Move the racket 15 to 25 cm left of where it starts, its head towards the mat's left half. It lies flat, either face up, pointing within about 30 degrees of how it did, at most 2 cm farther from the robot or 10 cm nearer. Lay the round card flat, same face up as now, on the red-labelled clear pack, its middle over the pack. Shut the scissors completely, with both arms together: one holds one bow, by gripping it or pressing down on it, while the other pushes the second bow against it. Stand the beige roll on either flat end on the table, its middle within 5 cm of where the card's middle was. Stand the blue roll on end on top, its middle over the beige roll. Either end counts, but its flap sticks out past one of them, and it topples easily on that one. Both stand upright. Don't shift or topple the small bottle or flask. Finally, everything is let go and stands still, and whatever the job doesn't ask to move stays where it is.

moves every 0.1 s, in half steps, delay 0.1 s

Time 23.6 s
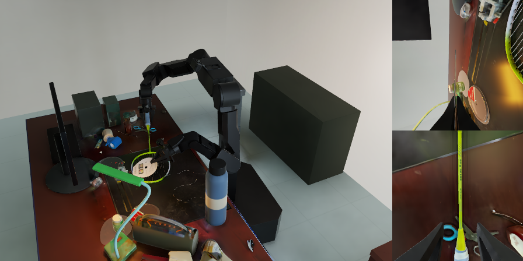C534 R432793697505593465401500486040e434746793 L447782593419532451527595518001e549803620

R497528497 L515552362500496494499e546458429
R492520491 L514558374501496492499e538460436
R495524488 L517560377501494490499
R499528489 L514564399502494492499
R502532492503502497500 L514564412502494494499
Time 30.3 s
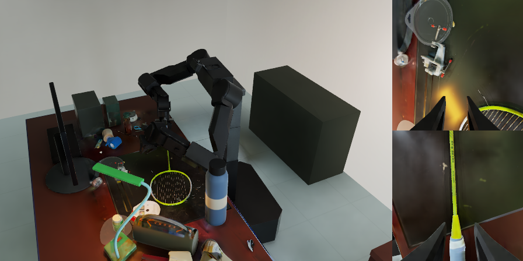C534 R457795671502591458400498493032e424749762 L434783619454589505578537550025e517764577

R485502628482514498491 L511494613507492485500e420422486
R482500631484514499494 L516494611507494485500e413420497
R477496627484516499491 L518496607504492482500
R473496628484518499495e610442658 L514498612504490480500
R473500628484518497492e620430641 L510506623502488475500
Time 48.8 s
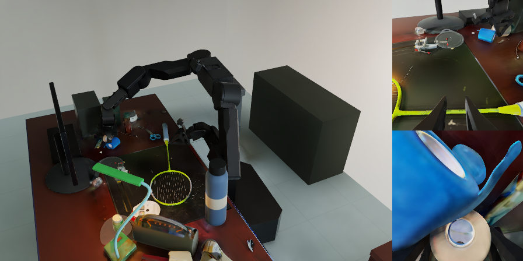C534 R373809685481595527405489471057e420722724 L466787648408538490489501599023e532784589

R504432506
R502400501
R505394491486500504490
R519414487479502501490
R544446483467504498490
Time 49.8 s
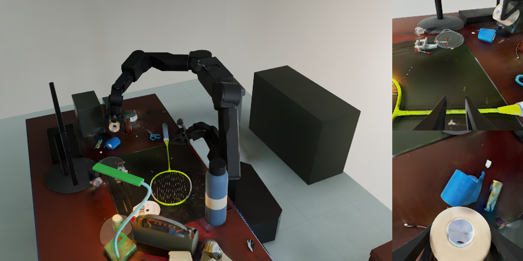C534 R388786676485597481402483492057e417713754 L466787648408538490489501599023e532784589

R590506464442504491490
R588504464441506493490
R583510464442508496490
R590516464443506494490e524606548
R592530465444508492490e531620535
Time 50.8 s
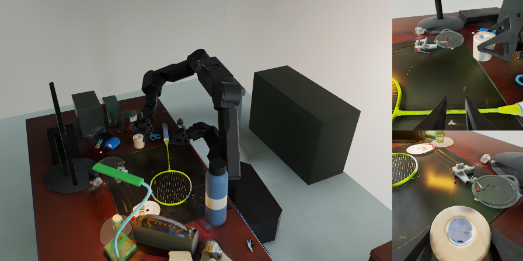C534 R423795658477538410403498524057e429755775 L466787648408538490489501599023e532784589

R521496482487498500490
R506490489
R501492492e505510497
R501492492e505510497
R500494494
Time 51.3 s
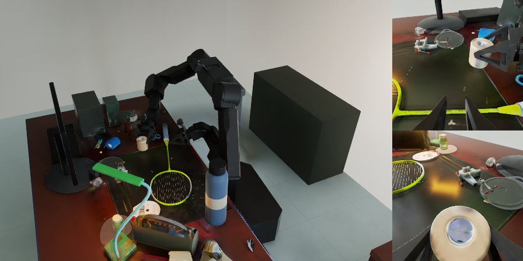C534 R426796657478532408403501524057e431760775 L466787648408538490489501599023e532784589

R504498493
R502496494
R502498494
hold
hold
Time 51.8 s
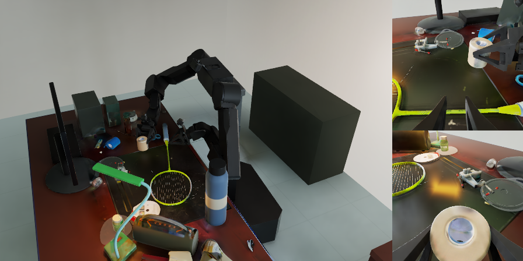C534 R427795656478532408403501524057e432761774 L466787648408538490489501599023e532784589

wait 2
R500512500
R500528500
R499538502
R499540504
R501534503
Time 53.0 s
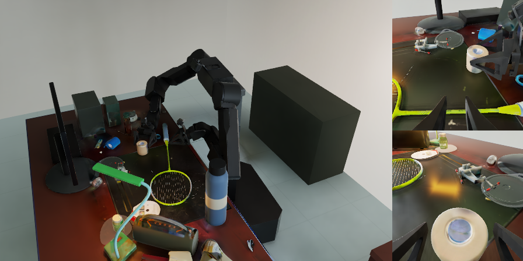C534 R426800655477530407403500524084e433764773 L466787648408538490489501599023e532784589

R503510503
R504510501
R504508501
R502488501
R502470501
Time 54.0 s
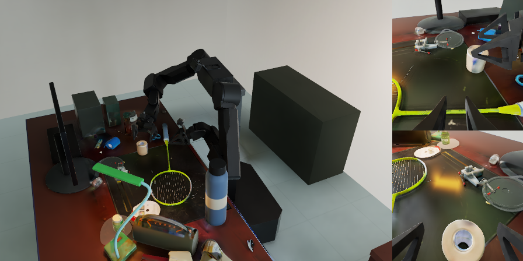C534 R426791656481544412403503523089e429756773 L466787648408538490489501599023e532784589

R422454527549504493500
R407460526551506493500
R408472524553506492500
R412480517554504490500
R412490517552504490500e476438437
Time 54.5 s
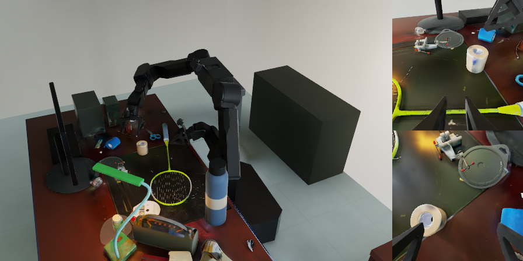C534 R410784663488581443403502524089e421737768 L466787648408538490489501599023e532784589

R404504523554506488500e481448429
R401510524555508486500
R402510523552508490500
R407508520545510492500
R431508519531510495500
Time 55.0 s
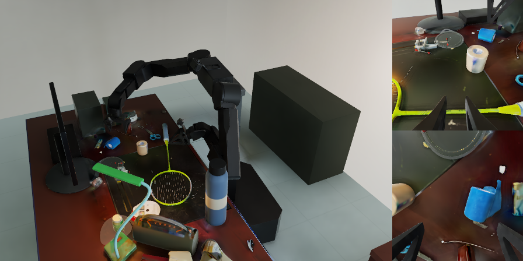C534 R392787669499599488403502524089e417725750 L466787648408538490489501599023e532784589

R451504514518508497500e501458446
R473496510509504499500e501462473
R475486506506504506500
R490488499
R496492499
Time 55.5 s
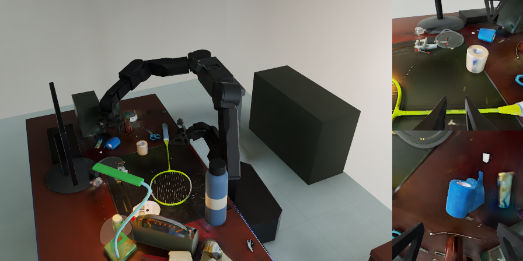C534 R385789672501600501404501527089e417719740 L466787648408538490489501599023e532784589

R496492499
R496492499
R497492497
R497492497
R496494499
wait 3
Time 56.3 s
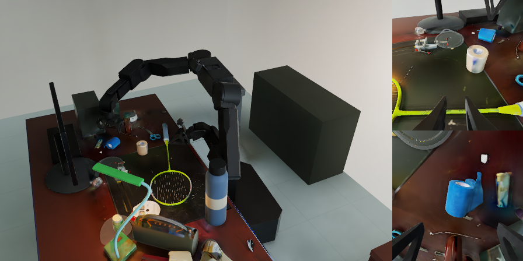C534 R384788671501600500404501528089e417719740 L466787648408538490489501599023e532784589

hold
R498512499500506500500
R497524501500512500500
R497552501500522500500
R497576503501530498500e502526480
R505586504502526494500e504530476
R505576510506516496500
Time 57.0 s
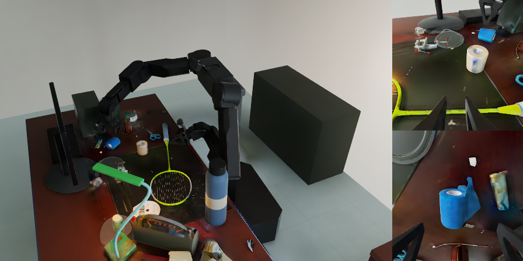C534 R381795671499600498411500545089e417721738 L466787648408538490489501599023e532784589

R505562504503508497500
R507558504
R510558503
R509558505
R508544507503500499460
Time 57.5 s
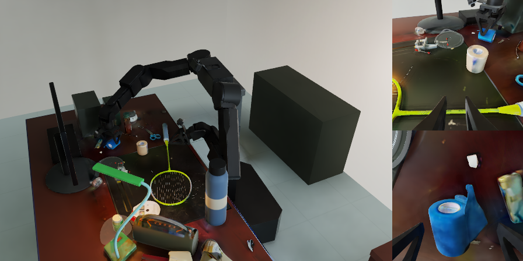C534 R381805671500600499414501550089e418726735 L466787648408538490489501599023e532784589

R509526505503500499460
R505514504503498499460
R505514504503498499460
R505514504502500501460
R508514502502500501460
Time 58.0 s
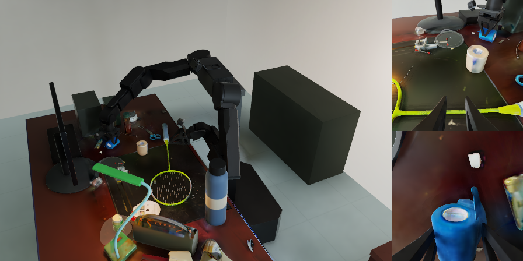C534 R381808671500600499414501551051e418728734 L466787648408538490489501599023e532784589

R507514504503498499460
R509496505
R507478504
R506442502e495456515
R499412502496500501490e494438525
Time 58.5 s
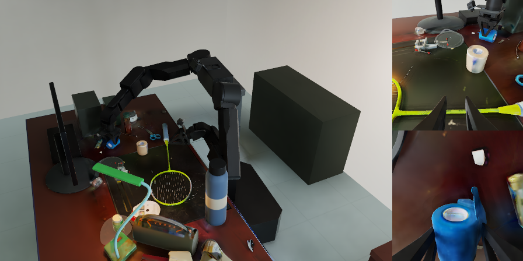C534 R383807671502600501413501550050e418727735 L466787648408538490489501599023e532784589

R496396501484498510490
R504408501475500513490
R535436495461496515490
R554452484452492518490
R566456484449488521490
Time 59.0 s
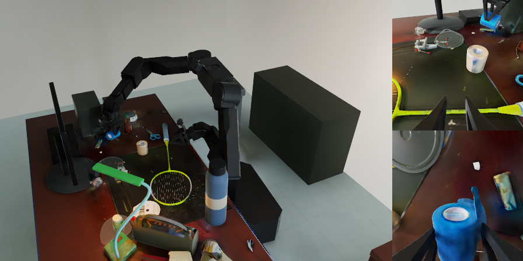C534 R386790669491598481413502550049e417719747 L466787648408538490489501599023e532784589

R571464483447488520490
R576470485448488519490
R574466486447490520490
R570468487447490520490
R570474487445490520490
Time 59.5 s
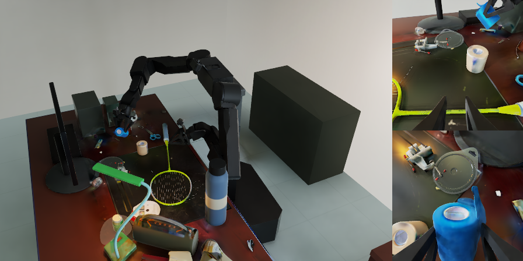C534 R400783663475574438409504541049e419727766 L466787648408538490489501599023e532784589

R564486490447492520490e527584551
R564496491448494519490e531590542
R561506493446496516490
R557510493449494519490
R547516497455496517490
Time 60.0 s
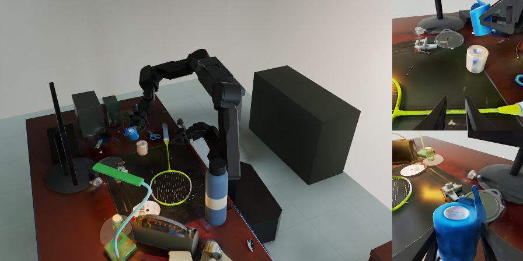C534 R416780657470529409405502532049e425747774 L466787648408538490489501599023e532784589

R539520496461498515490
R524518497473500510490
R515514492485498506490e516538495
R502500494492500504490
R490496499
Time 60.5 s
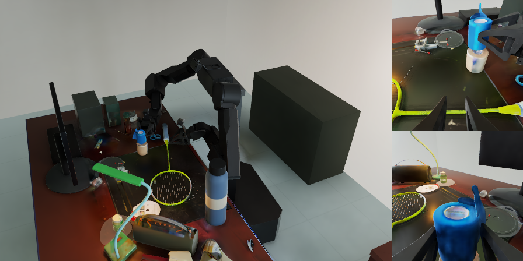C534 R426784656472502404404501528048e431760775 L466787648408538490489501599023e532784589

R487490500
R488488498
R490490499
R492492499
R496496499
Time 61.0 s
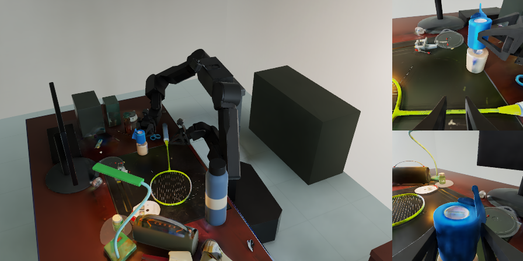C534 R425784656471501404404501529048e432761775 L466787648408538490489501599023e532784589

R496496499
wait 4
R503504505
R505510510
R506514513
R508520515
R506524513
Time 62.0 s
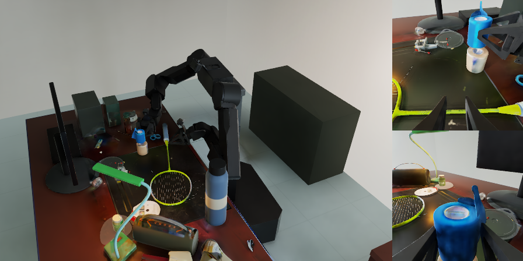C534 R425783656471499404404501529048e432761775 L466787648408538490489501599023e532784589

R503524511
R500528513
R501530511
R501532509
R501530509
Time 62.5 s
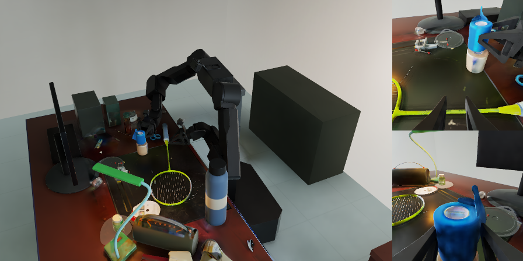C534 R425785656471498404404501529048e432762775 L466787648408538490489501599023e532784589

R503524509
R506518508
R506514506503500499540
R504514506503500499540
R506514506503498499540
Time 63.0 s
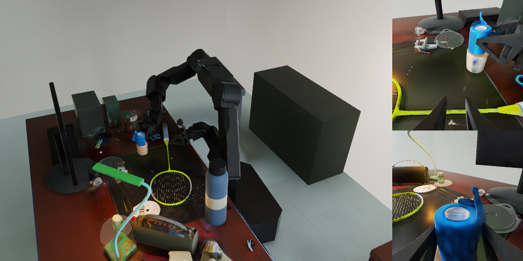C534 R425787657470499405405501530062e433763775 L466787648408538490489501599023e532784589

R504510506502498501528
R499506504502500501513
R496506505502502501506
R496506505
R499504504
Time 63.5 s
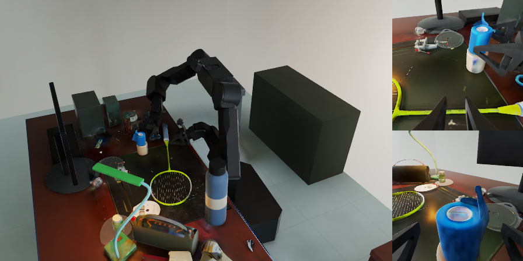C534 R426788657471499404404501529099e433763775 L466787648408538490489501599023e532784589

R499502504
R501498515
R506492525
R515484545
R526474555
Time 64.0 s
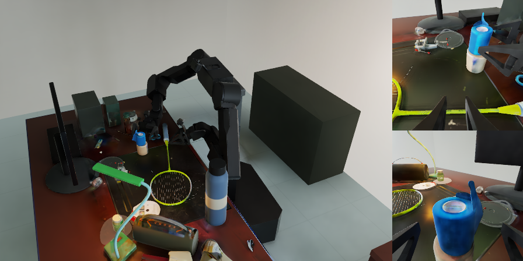C534 R425788661470500405405500530099e434762779 L466787648408538490489501599023e532784589

R529460560
R529448560
R529434552e523472564
R525426546e524470561
R517434531494498500500
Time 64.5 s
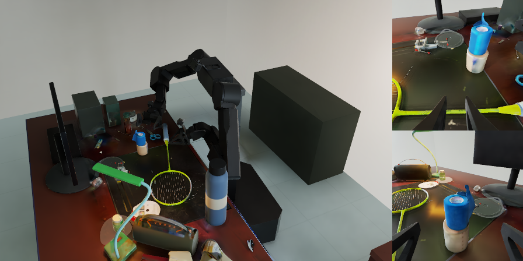C534 R430780675470503405405500530099e438755793 L466787648408538490489501599023e532784589

R515454520
R506472506
R503480499
R501486496
R501486496
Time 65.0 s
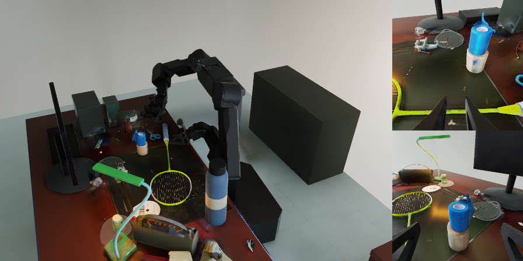C534 R432775679471502404404500529099e440752799 L466787648408538490489501599023e532784589

R501486496
R501486496
R499490497
R499492497
R499494497
R501496498
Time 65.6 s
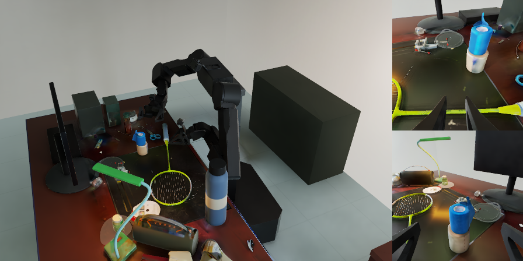C534 R432773679471501404404501529099e440752799 L466787648408538490489501599023e532784589

hold
hold
hold
hold
hold
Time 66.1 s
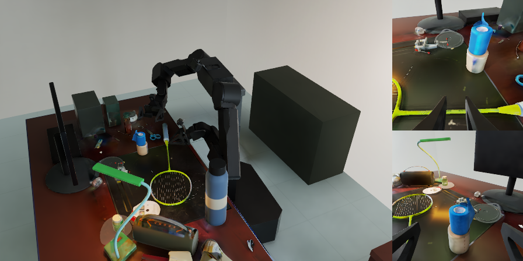C534 R432773679471500404404501529099e440752799 L466787648408538490489501599023e532784589

hold
hold
hold
hold
hold
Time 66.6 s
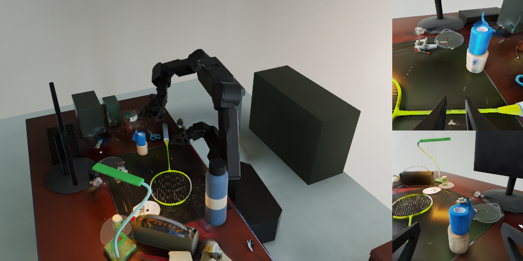C534 R432773679471500404404501529099e440752799 L466787648408538490489501599023e532784589

hold
hold
hold
hold
hold
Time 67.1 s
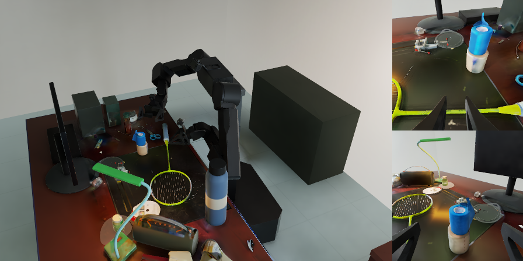C534 R432773679471500404404501529099e440752799 L466787648408538490489501599023e532784589

done
